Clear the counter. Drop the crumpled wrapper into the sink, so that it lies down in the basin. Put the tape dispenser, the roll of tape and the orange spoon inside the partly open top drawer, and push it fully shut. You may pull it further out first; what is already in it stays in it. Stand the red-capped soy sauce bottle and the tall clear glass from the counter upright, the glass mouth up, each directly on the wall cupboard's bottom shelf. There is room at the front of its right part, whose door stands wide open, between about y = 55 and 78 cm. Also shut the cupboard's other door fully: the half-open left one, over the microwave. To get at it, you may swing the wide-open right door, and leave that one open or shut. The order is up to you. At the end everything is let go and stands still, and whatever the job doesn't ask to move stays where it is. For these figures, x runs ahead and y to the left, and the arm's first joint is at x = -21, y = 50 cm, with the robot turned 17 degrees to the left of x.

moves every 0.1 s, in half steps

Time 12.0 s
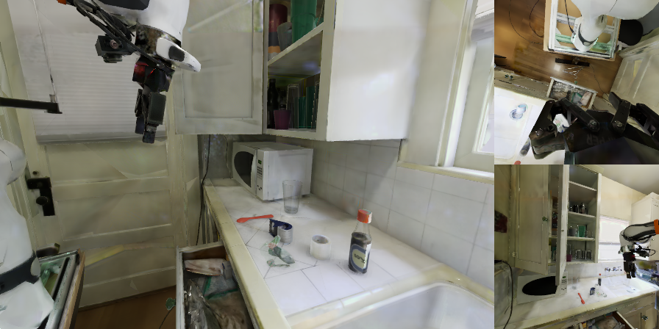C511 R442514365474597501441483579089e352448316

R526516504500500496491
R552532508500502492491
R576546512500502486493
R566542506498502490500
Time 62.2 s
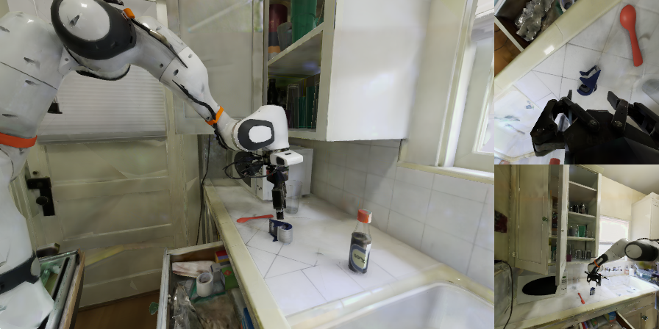C511 R531578406513599496527500596084e424462366

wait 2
R504502500
R506502500
R506502500
R506502502
R504502502
R504502502
R504502502
R504502502
R508528502
R512556500500498498500
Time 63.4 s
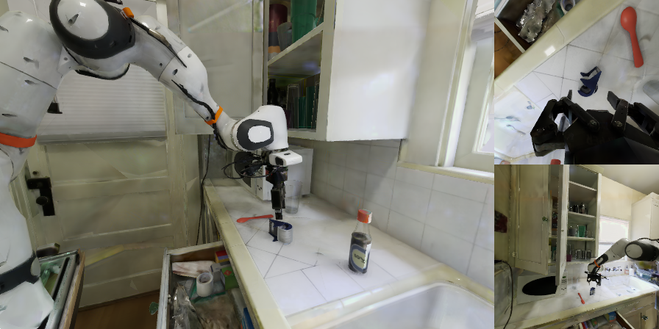C511 R531578405512599496527500596084e423462366

R516576500
R520588502502496498500
R522582502
R522570504504496498500
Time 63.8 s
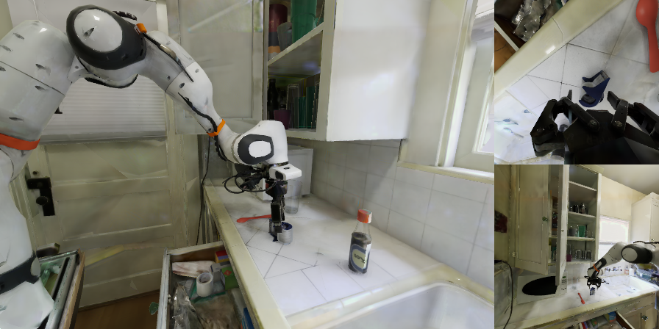C511 R530589404511599494527503596084e427466369

R524550506506496496500
R524538508506496496500
R522522510508496498460
R520514510508496498460
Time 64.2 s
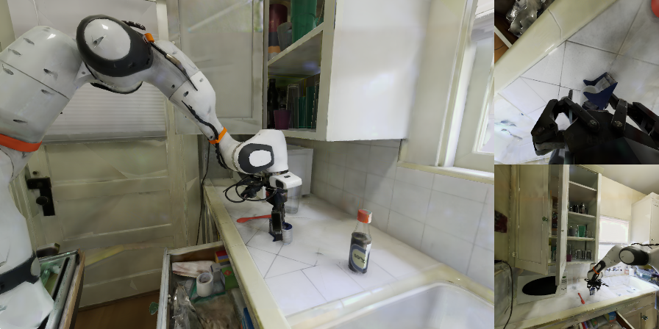C511 R531596404512599493526503596076e429469370

R520508510508496498460
R518506510508496498460
R516506512508496498460
R516506512508498498460
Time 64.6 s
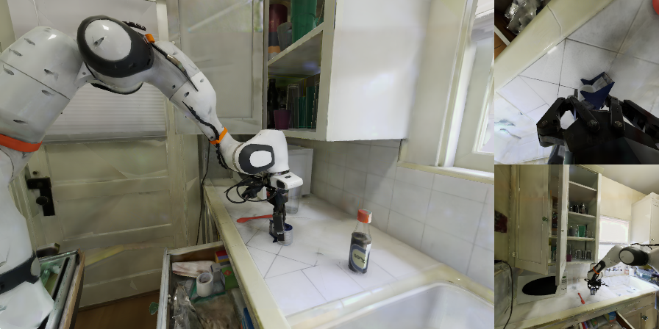C511 R532596404512599494526503597060e429469370

R514506510506498498460
R510506508504498500460
R504506506
R502506504
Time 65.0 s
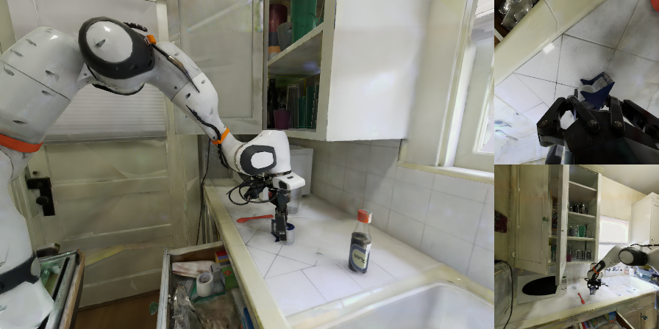C511 R534596405513599497525500597060e431470370

R498506502
R498506500
R494480498
R492456498
R490432496
R486410496
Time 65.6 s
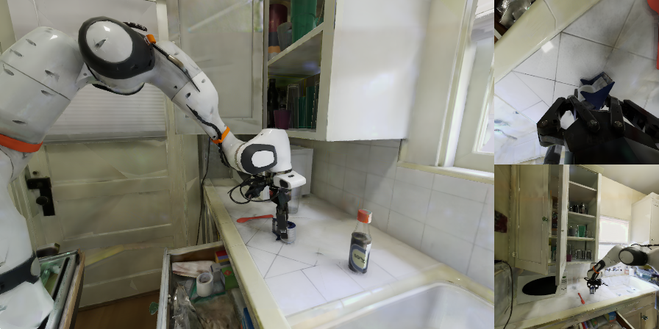C511 R535595406514599497524499597060e431470370

R482416492
R478434488
R476454486
R476470484
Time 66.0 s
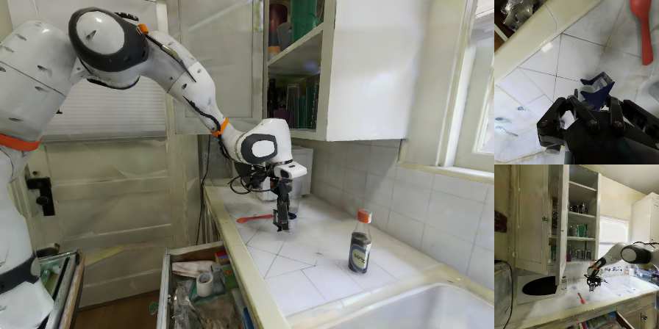C511 R535587407515599499524498597060e428467368

R476476484
R476476484
R480478486
R484480488
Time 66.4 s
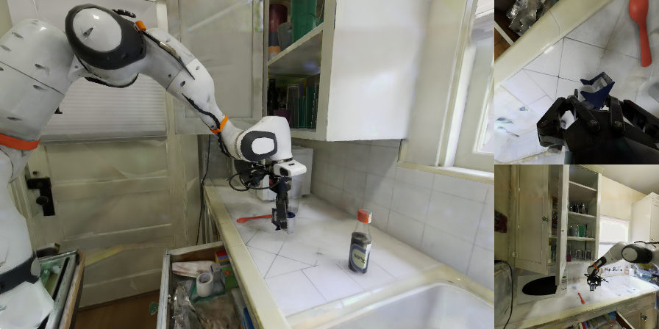C511 R534586406513599498525499597060e428466367

R488488490
R492496492
R496502496
R500504498
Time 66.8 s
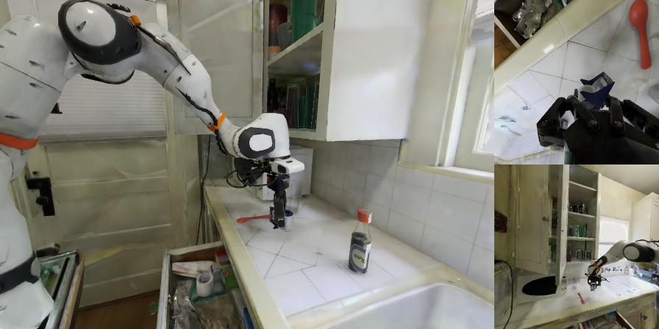C511 R532584404512599497524500597060e426464367

R504504500
R506502502
R508502502
R506502504
R506502504
R506502504
R506502504
R506502504
R478502494
R450502484
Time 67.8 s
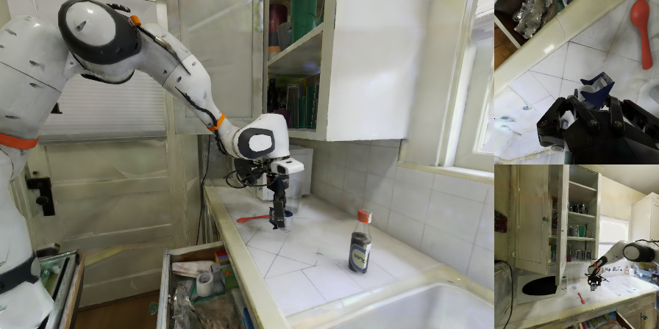C511 R531584404512599496524501597060e425463367

R422500474
R422496474
R412490468
R404486464
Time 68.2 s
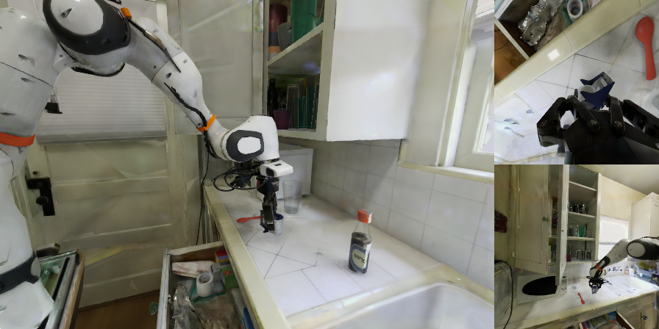C511 R522586401512599496524501597060e420459365

R396488460504498500490
R412488466
R408488464504496500490
R406488460504494498490
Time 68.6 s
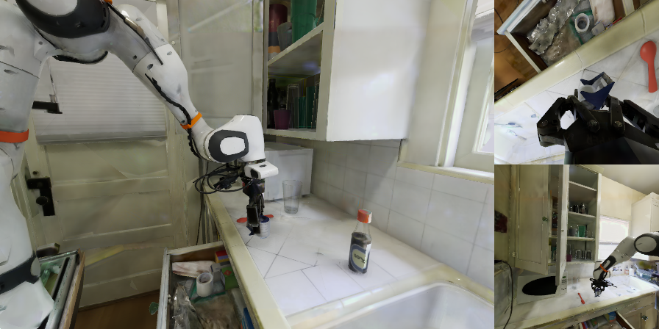C511 R512585398512599496523501597060e415454361

R400488458502492498490
R414488464502492498490
R414486464504492500490
R412486462506490500490
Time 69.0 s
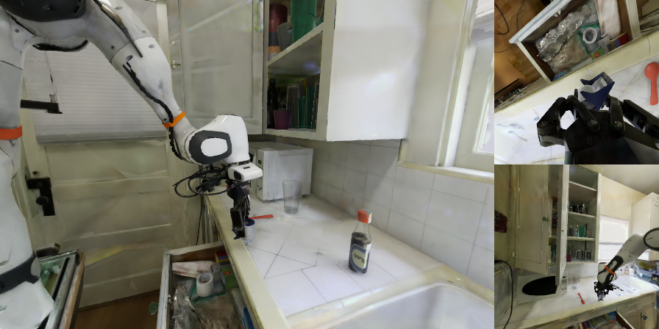C511 R499586392512599497520501598060e407449355

R404486456506486500490
R420486462504486498490
R420494460504484498490
R420504460504484498490
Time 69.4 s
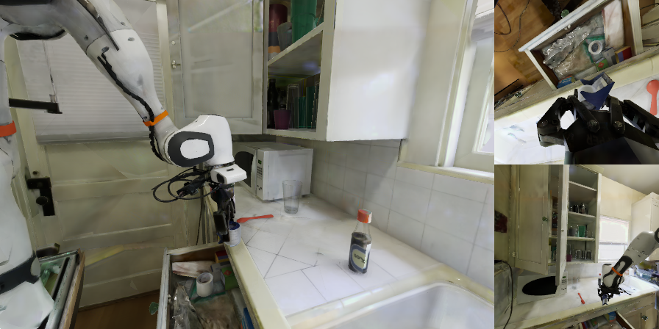C511 R488586387512599498515500599060e401446350

R414514456506482498490
R432510464504484498490
R448530470504486498490
R462548476504488498490
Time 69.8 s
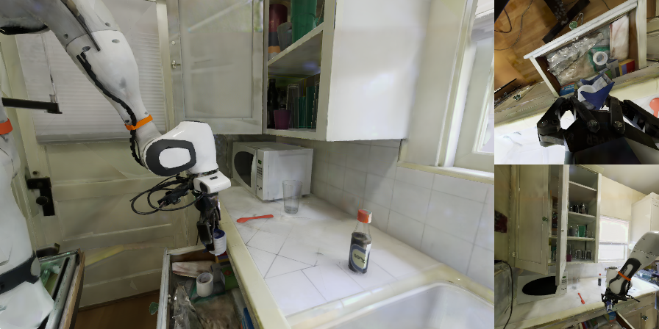C511 R478591383512599500509499600060e398444347

R470568476504490498490
R482560478502492498490
R496572482
R508580488
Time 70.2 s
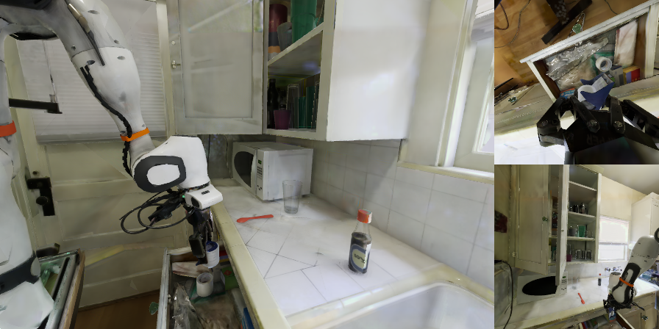C511 R473600381513599501506498600060e403446351

R514592492
R514580494
R520586496
R526590498
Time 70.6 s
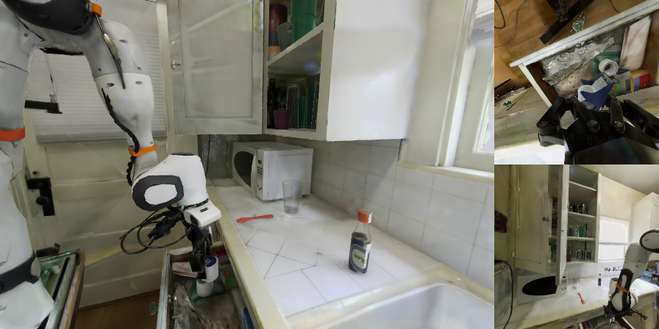C511 R472610381513599501506498600060e411451357

R530598498
R528584498
R528590498498500500490
R528590500
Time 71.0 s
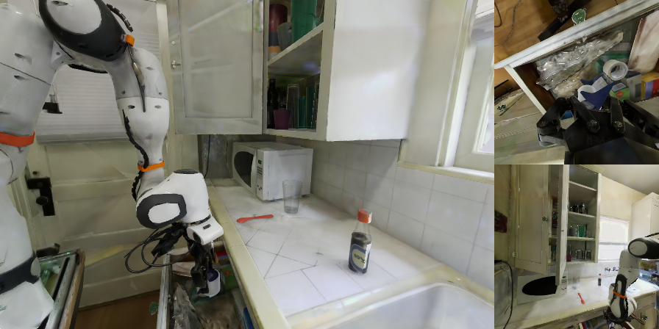C511 R474623380512599501506499600060e422460364

R528588502
R526578504
R524568502
R524558500
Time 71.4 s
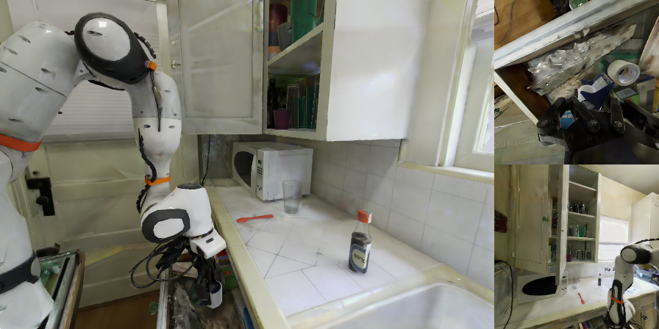C511 R475632381512599500505500600060e429468368

R522550500
R520542500
R518536500500500498490
R518532500
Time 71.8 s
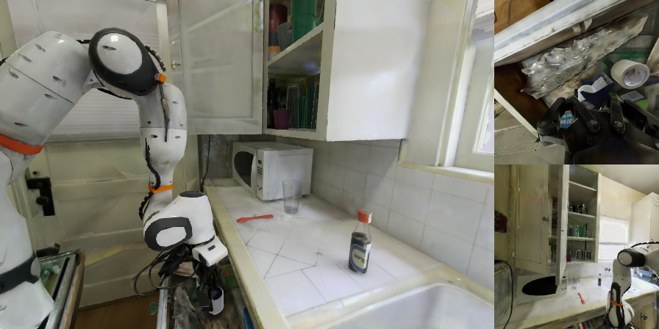C511 R476638381513599500505500600060e433474370

R516530500
R514528500
R514528500
R512522500500500498516
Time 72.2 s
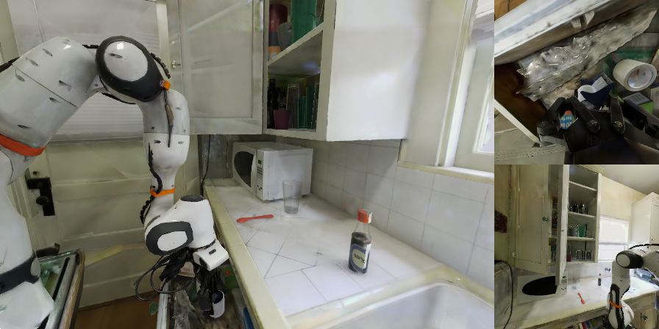C511 R476641381513599499505500600060e435476372

R512516500500500498516
R512512500500500498516
R512508500500500500511
R510508500
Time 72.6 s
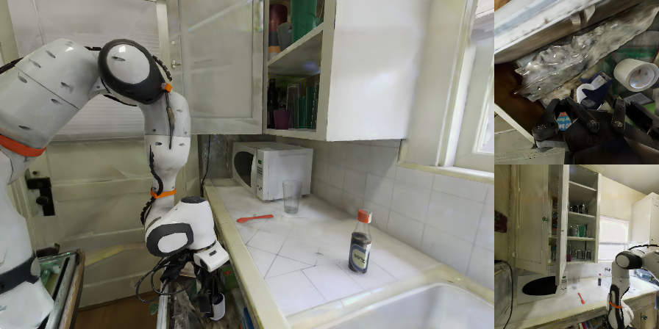C511 R477642381513599499505500600076e435477372

R508508500
R506508498
R504508498
R502504498
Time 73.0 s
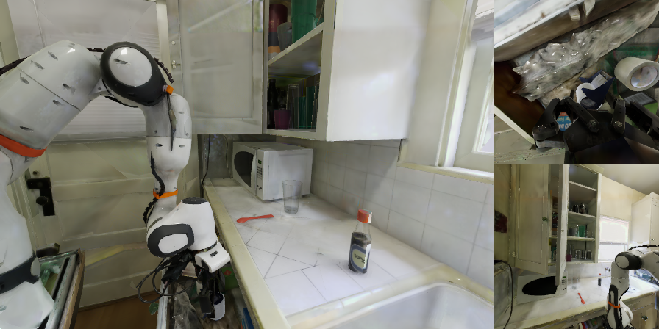C511 R478643381513599499505500600076e436478372

hold
hold
hold
hold
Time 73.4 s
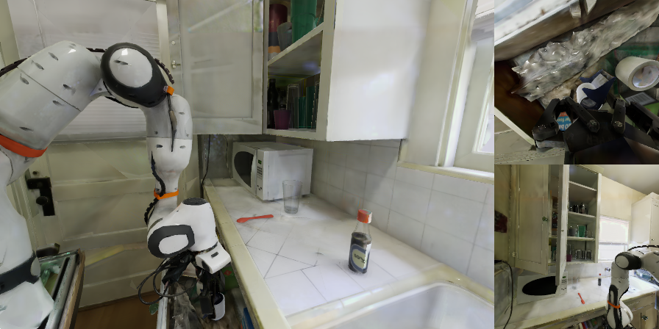C511 R478643381513599499505500600076e436479372

hold
hold
hold
R498450500
R498402500502500502500
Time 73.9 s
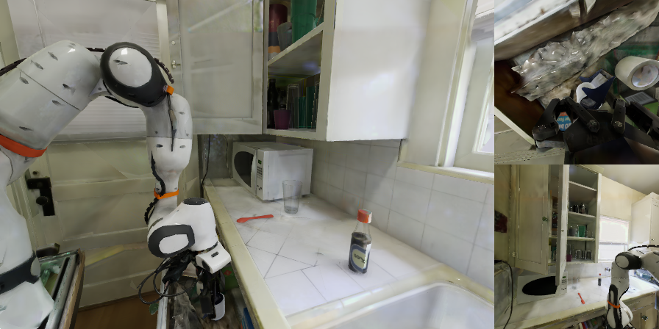C511 R479642381513599500505500600076e435477371

R496356498504500502466
R488324492504500502466
R478356488504500502468
R470354484502500504478
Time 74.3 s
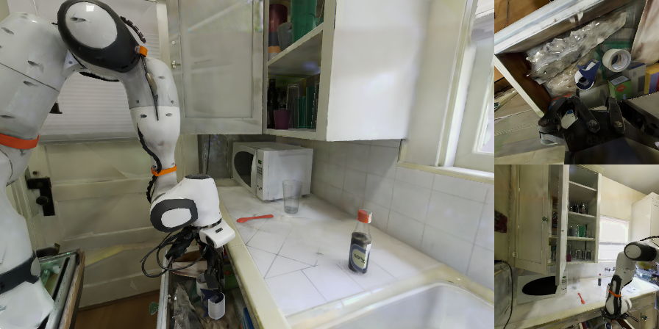C511 R481623383513599502505497600049e425462364

R464354482502500504488
R470342490
R474328498502498504500
R490338534502492504500
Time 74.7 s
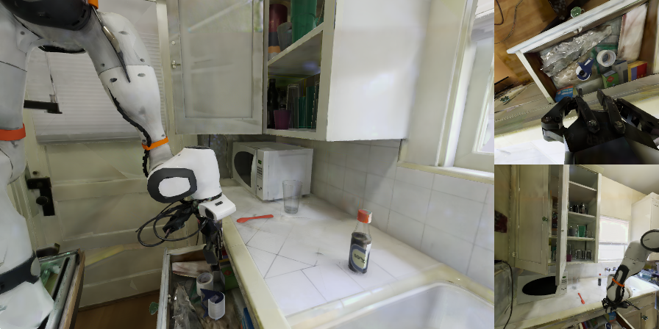C511 R481603383511599503504497600041e410450355

R504354564502488504500
R518400578498486504500
R532442584496484504500
R540474584494484506500
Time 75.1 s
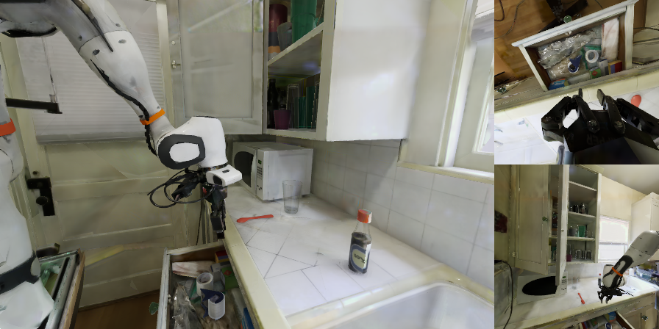C511 R484586394509599505497495600041e400445350

R534496564494488504500
R540506566494488504500
R544512572494488506500
R550510584494486506500
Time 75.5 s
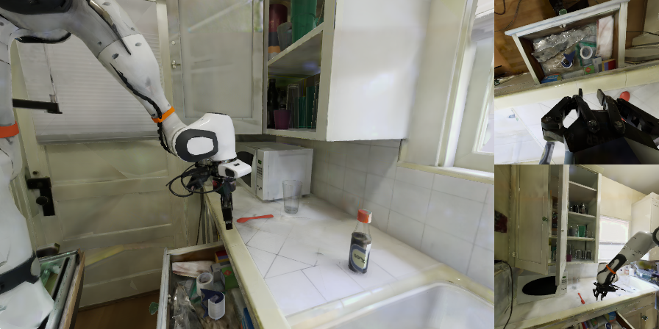C511 R488585402508600504491496600041e403447353

R542510572494490506500
R544510576496490506500
R544510580496488506500
R550508588496486506500
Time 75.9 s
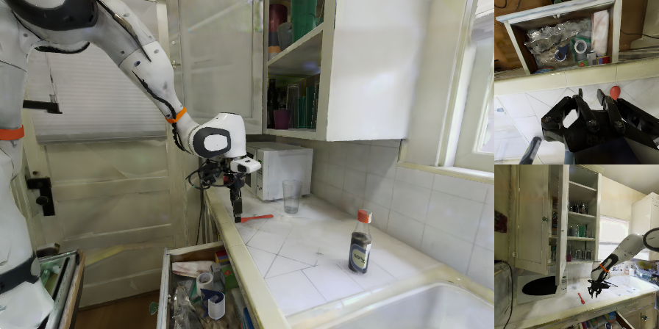C511 R494584413505600503484498599041e409451360

R542510574496490504500
R544510576496490504500
R544512580496490506500
R548510586496488506500
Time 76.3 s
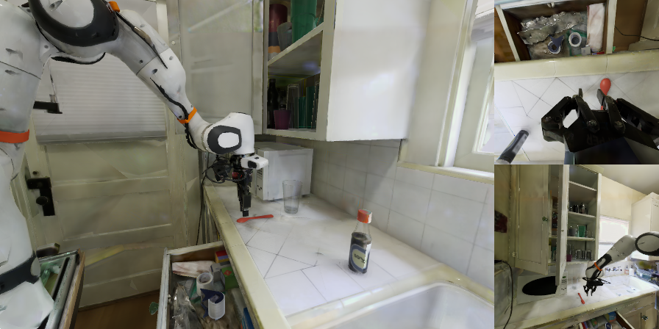C511 R500583423503600502478498598041e414455365

R542510576496490506500
R538512570496490504500
R534514560496492504500
R530514554496494504500
